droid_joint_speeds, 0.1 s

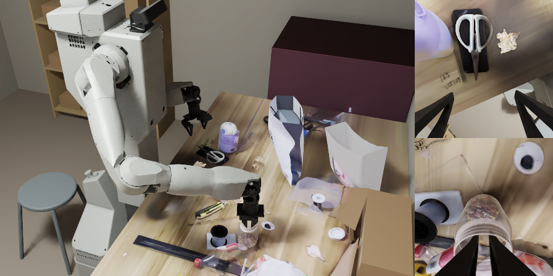R joints -53 -43 73 76 20 -17 73, 626 -251 94, 0 -1 -100, 97 25 0, 15. L joints -38 -9 13 -140 -87 49 96, 218 255 140, 15 -8 -99, -46 -89 0, 90. Camera 884 -1454 1347, -28 78 -56, 94 34 0

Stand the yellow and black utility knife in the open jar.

[-0.07, -0.08, -0.06, 0.16, 0.00, -0.06, 0.16, 0.90, 0.00, 0.00, 0.00, 0.00, 0.00, 0.00, 0.00, 0.00]
